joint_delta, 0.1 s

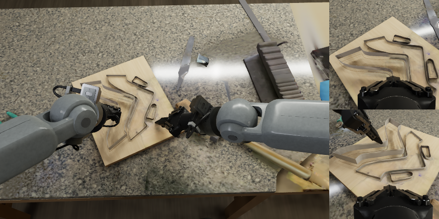R joints 41 38 -95 111 91 -18 4, 515 -26 23, 42 58 -70, 82 -58 1, 0. L joints -45 -48 89 -103 -125 30 -33, 573 90 53, 51 -26 -82, -44 -90 1, 2. Camera 119 26 856, 46 -9 -88, -19 -98 0

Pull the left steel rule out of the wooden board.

R508496503505508487499500 L479499510496488499500498
